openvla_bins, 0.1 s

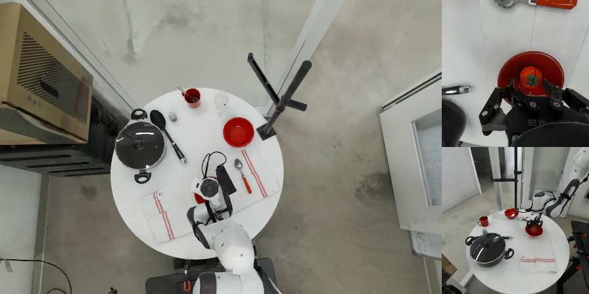R -47 222 1351, -1 19 98, 46 87 -17, 75. Camera 1424, 0 -21 -98

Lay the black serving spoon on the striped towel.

123 121 125 127 129 139 218
